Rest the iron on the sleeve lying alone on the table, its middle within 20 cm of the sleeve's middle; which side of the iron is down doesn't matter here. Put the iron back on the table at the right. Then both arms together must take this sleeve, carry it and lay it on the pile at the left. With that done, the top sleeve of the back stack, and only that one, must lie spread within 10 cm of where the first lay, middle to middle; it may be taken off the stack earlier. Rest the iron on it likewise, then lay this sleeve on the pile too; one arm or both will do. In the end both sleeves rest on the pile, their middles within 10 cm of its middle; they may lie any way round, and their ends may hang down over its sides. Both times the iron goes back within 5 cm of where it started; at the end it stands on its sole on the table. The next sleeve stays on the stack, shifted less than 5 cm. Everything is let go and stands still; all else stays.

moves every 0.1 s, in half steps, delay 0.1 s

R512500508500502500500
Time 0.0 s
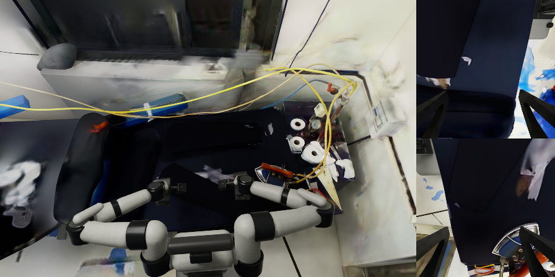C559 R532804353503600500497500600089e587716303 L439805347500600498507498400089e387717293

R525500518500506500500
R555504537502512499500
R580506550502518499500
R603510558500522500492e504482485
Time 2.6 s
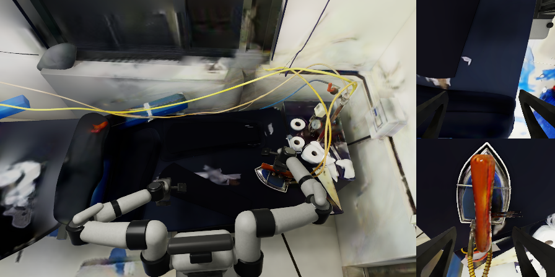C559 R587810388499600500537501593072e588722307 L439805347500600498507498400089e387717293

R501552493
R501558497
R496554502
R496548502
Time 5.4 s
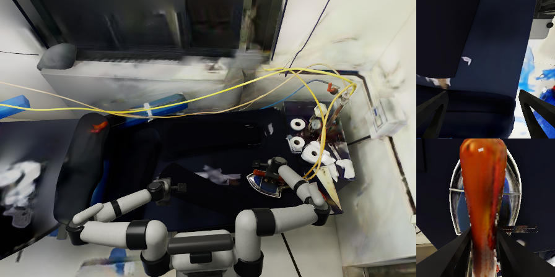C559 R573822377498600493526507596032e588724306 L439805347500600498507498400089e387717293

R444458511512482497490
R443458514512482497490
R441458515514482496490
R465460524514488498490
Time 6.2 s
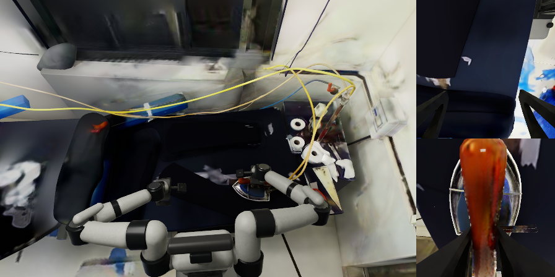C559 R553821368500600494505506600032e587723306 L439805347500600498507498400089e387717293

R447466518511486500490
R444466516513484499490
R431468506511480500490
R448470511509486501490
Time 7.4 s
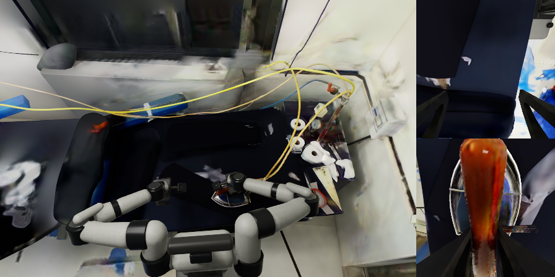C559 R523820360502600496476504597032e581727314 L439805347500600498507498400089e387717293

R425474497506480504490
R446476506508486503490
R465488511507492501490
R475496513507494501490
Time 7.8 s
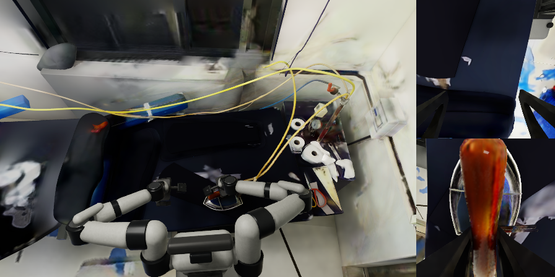C559 R512820356501600496466504594032e577730318 L439805347500600498507498400089e387717293

R481496512507494501490
R484498509506496504490
R484500509504498505490
R483500512506496504490
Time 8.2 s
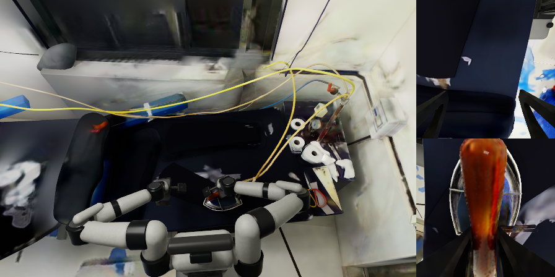C559 R512823356502600496466505594032e576731319 L439805347500600498507498400089e387717293

R480496515506496504490
R482498514506496504490
R485500511506496504490
R487502510506496504490
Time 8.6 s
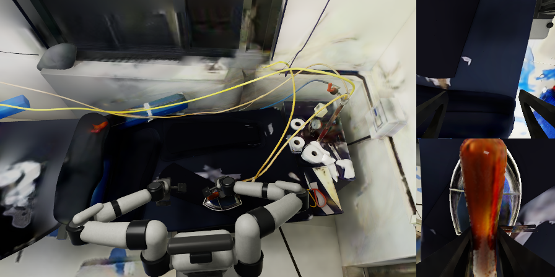C559 R511824357502600497465504594032e576732320 L439805347500600498507498400089e387717293

R486506508503498503490
R485504504
R485504504503498503525
R487504501503498503525
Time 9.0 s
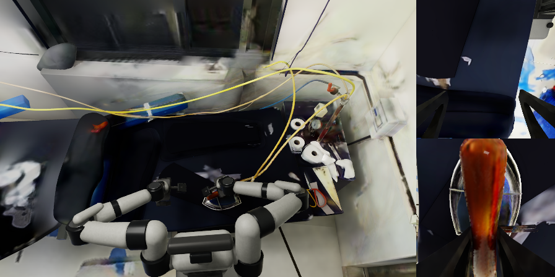C559 R511824358502600498465503594032e575733320 L439805347500600498507498400089e387717293

R487502501502498504522
R498500501501500502505
hold
hold
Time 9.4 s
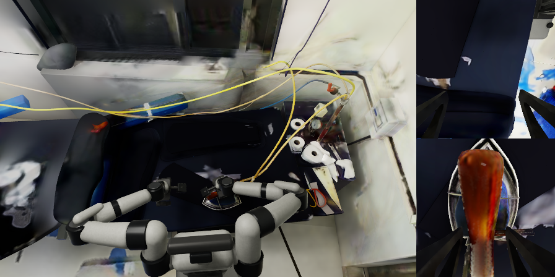C559 R509824358501600499464501593055e575733320 L439805347500600498507498400089e387717293

hold
hold
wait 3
R503500497500502500489
R509500492500506500489
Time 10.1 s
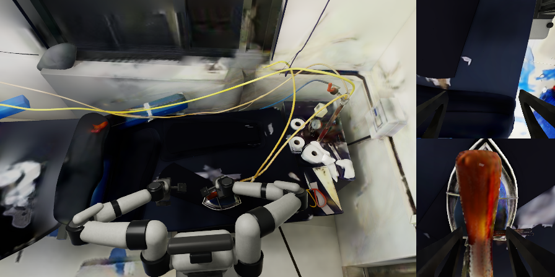C559 R509824358500600499464501593053e575733320 L439805347500600498507498400089e387717293

R509500492500506500460
R507500495499504498460
R504500498499502498469
R504500498499502498469
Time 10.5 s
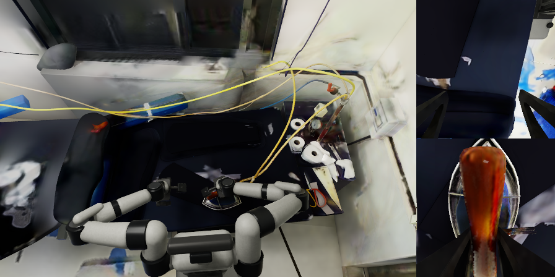C559 R510824357500600500466500594032e576733320 L439805347500600498507498400089e387717293

R504500498499502498469
R504488498
R503476497
R510460502500502500490
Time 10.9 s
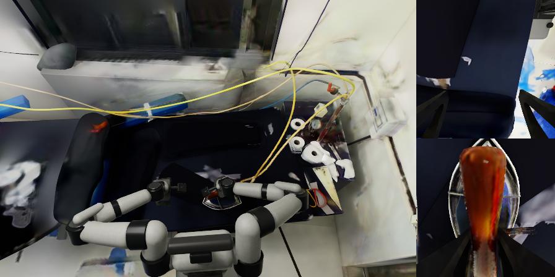C559 R510824357501600500467501595032e576733319 L439805347500600498507498400089e387717293

R516442511501504502490
R535446531505508502490
R548458551510512502490
R543470549509512501490
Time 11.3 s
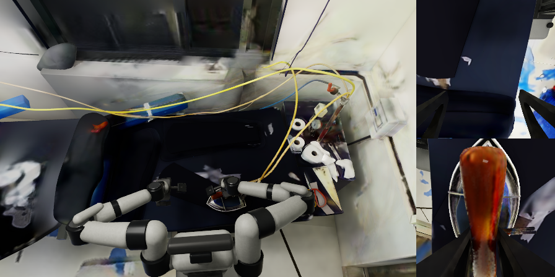C559 R517820356501600495474505596032e580728316 L439805347500600498507498400089e387717293

R548478545507512501490
R555482542505514502490
R558480545507516501490
R563478549509516501490
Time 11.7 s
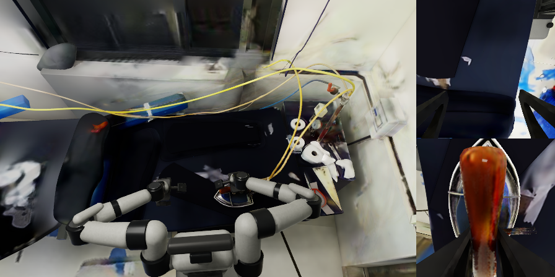C559 R528819360500600494484506599032e583726312 L439805347500600498507498400089e387717293

R567476554511518500490
R567476554511518500490
R565476555509516501490
R565476555509516501490
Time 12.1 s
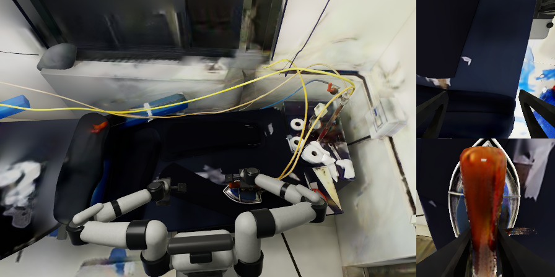C559 R542820365500600494497506600032e586724308 L439805347500600498507498400089e387717293

R568472556511516500490
R569472555511516500490
R570470557510516498490
R571470559510518498490
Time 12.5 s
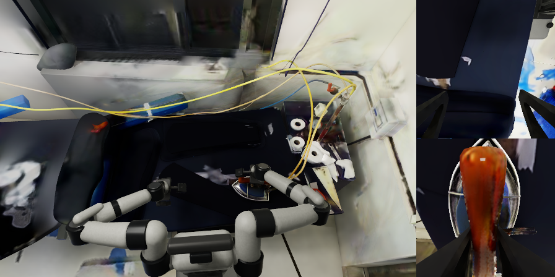C559 R555820371499600494510506599032e587723306 L439805347500600498507498400089e387717293

R569468560510518498490
R570466557508516499490
R572466556508516499490
R572466556508518499490
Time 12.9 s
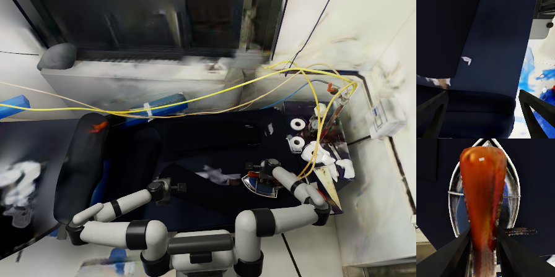C559 R569821377499600495522505597032e588723306 L439805347500600498507498400089e387717293

R570466557510518498490
R560464555509514501490
R548466551509512501490
R541468550509510501490
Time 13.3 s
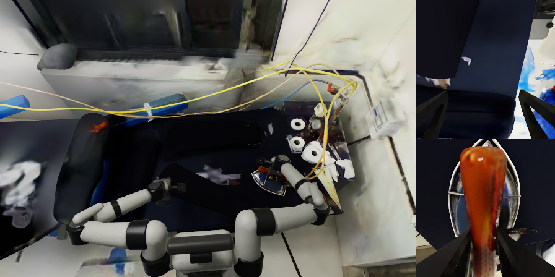C559 R582821381499600495534505594032e588725307 L439805347500600498507498400089e387717293

R524468542509506501490
R511476536508502499490
R504484535510500498490
R504482535510498498490
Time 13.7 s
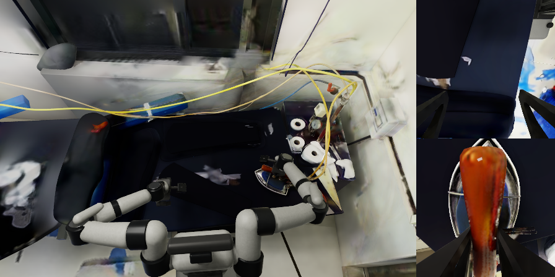C559 R586824383499600495538506592032e587727308 L439805347500600498507498400089e387717293

R508478534510498498490
R505482533510498498490
R506486530510500498490
R505490526508500499490
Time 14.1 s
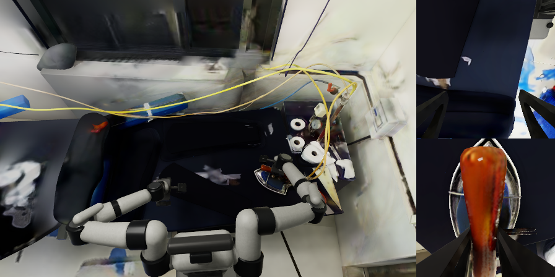C559 R585825384499600496538504593032e587729309 L439805347500600498507498400089e387717293

R505492522506498499490
R503492518
R504496515
R506500513
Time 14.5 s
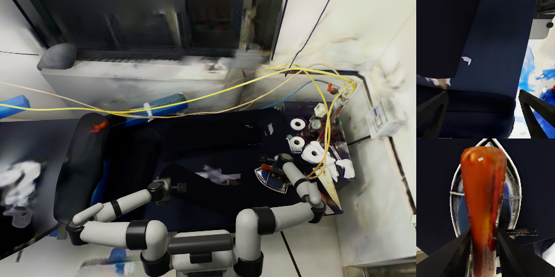C559 R586825385499600497537503593032e587730310 L439805347500600498507498400089e387717293

R506500513
R506496513506500498525
R505496511504500498525
R504496509504500498523
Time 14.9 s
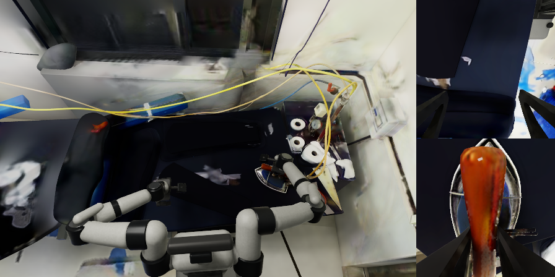C559 R586825386499600498538502593042e586730310 L439805347500600498507498400089e387717293

R502500504502498499505
hold
hold
hold
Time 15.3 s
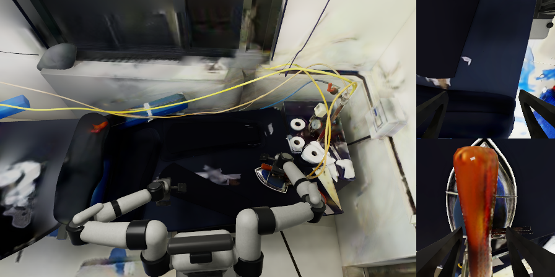C559 R587825387499600500538501593055e586730310 L439805347500600498507498400089e388717293

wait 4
R499482498 L504506509501504502500
R499464498 L506510519502506504500
R491444489498490501500 L515522546503514507493
R487428480499482498500 L522534562503520512493
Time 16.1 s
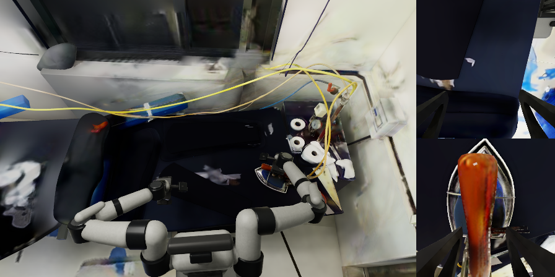C559 R586821388500600501535499594055e587728308 L440806351498600500504500400088e389719296

R462452447497456499500 L533540577503526512490e542532578
R443478424498434501500 L540540583504528514494e551530578
R434496402497420499496 L537538591506528515490
R434498398499414498500 L540540587506528513493
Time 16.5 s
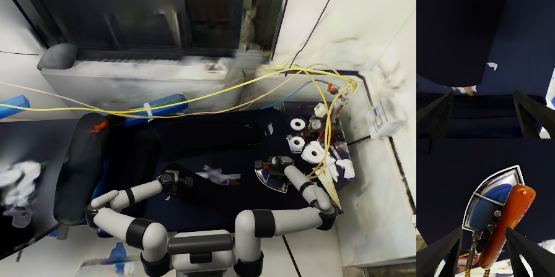C559 R576814376499600500498500600055e590717300 L444815366489599503488502401074e397726309

R429492400499412498495 L537544582504528514490
R428490404501412497500 L539544581504528514494
R428500404502412499500 L541544580504528514490
R428510404500414500500 L540548578502528514493
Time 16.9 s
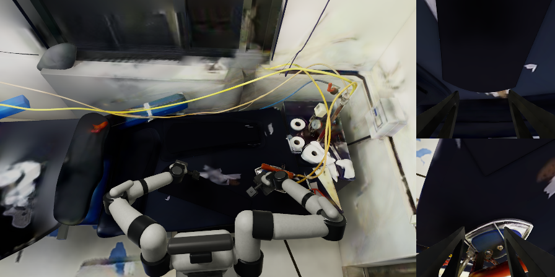C559 R560815355500600499437500578050e591710292 L450823384480597510470503405060e408733321

R443536422500432500500 L539546575502526514490
R452560438500446500500 L538544573503524512494
R475580463497470499500 L533530557503518507494
R481588476494488502500 L526522539502514506500
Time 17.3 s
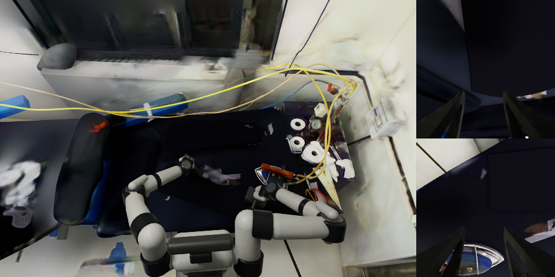C559 R550822342501600501409500542050e591712291 L456832399472595515454501411047e421740329

R495564493 L517512519501508502500
R496542495 L508504509
R497518499 L504500505
R500508500
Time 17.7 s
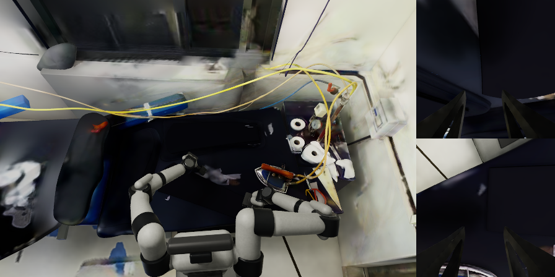C559 R548833340500600499408500538050e591720295 L458834402471594517450500413045e426742330

hold
hold
hold
hold
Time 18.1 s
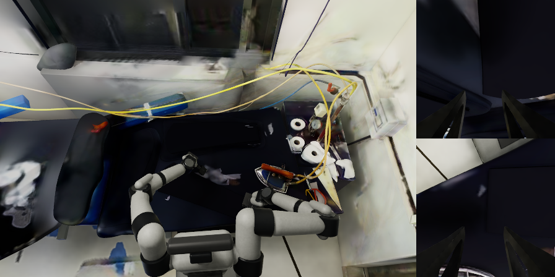C559 R548834340500600499408500539050e591720295 L458834402471594517450500413045e426742331

hold
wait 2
R495506498500502500500 L493504505501502502500
R489512496500504500500 L490506511
R489528494 L485522511
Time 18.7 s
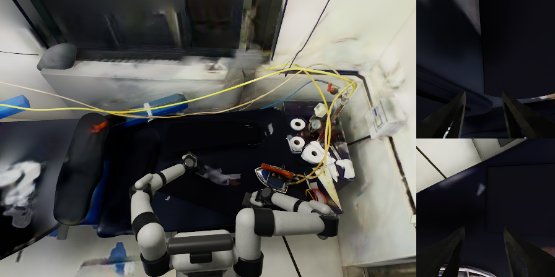C559 R548835340500600500408500540050e591721296 L458835403471594518449500414045e426743331

R495542493 L487534510500502500500
R498546494 L489542505
R497540497 L491540504
R496530500 L495530504
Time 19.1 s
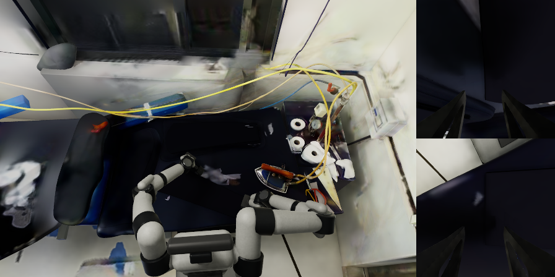C559 R547842339500600499409501541050e591726298 L455841405471594518448500414045e428746331

R498524501 L496524502
R499514503 L500516500
R499506503 L500510500
R500502504502500499460 L501504502500500500460
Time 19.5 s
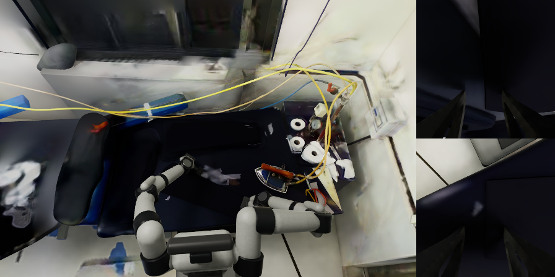C559 R547846338500600498408501540050e590730299 L453845406471594518448500414045e430748331

R500500504502500499460 L501502502500500500460
R504500500499500498465 L497502499500500500470
R506502499499502498485 L494504496498500501491
R506502498499502498492 L498502496498500501492
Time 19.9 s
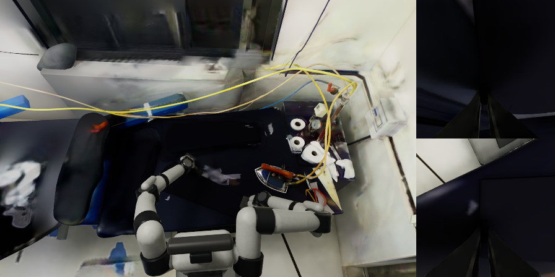C559 R546846339499600500408499540009e590730299 L454845407471594519448501415008e431749331

R504500500500500500492 L497502497500500500492
R502500499500500500492 L497502497500500500492
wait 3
L496500500
L496500500
L496498500
hold
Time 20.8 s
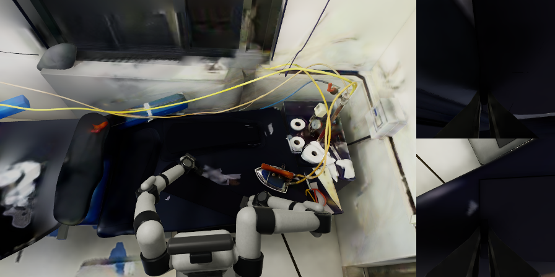C559 R546847339499600500409499540009e590730299 L454846406471594519448501415008e431749331

hold
hold
hold
R493488503 L502484499501498513492
R483474507 L506468498503498523492
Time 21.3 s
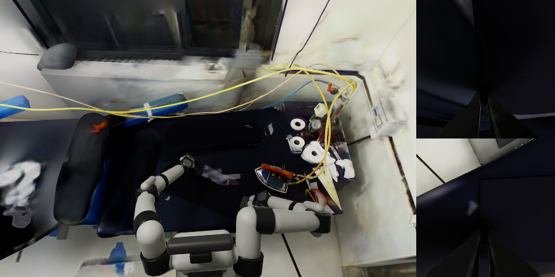C559 R545847339499600500409499540009e590729299 L454845406470594518448500414008e431748331

R481440512 L513426501509498542492
R479410518 L524390505512500554492
R469390520502502499492 L531366511514504553492
R457386512502504499492 L527360512513506551492
